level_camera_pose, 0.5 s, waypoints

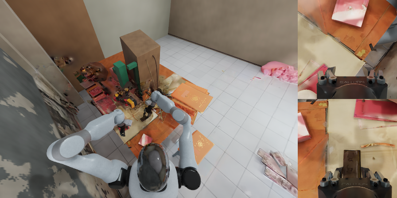R -76 1076 593, -41 87 -29, -59 -1 81, 45. L -241 988 393, 1 100 0, -20 0 -98, 69. Camera 1111, -3 79 62, 100 3 0
R481769398459587471441499581045 L440747348501600500480500402069

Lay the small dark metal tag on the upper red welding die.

R479761360471586459418499557030 L440747348501600500480500402070
